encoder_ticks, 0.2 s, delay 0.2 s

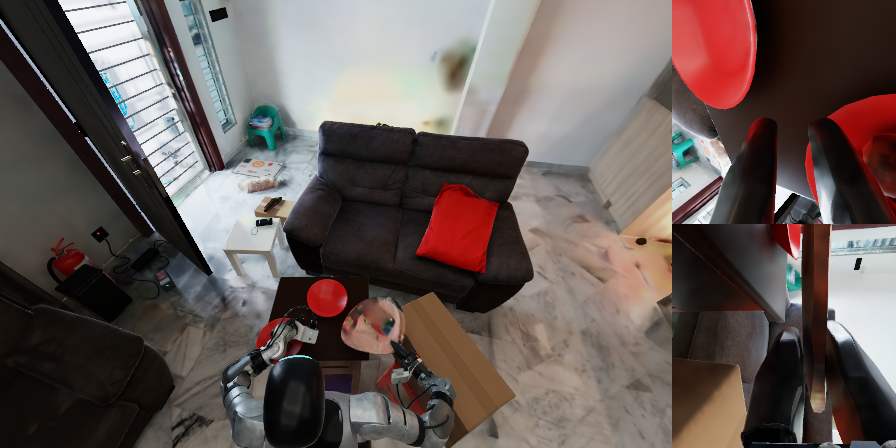R joints 13 -53 -4 32 -70 -60 -46, 227 -275 834, 83 54 -13, 11 6 99, 11. L joints -45 40 -51 -17 43 35 -66, 334 44 832, 55 -27 -79, -70 36 -61, 19. Camera -117 -65 1808, 70 -4 -71, -8 -100 -2
2197,1444,2004,2410,1250,1370,1529,11,1531,2502,1465,1850,2534,2450,1295,19

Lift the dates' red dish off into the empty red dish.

2197,1444,2004,2410,1250,1370,1529,0,1779,2819,1709,1612,2346,2291,1382,19
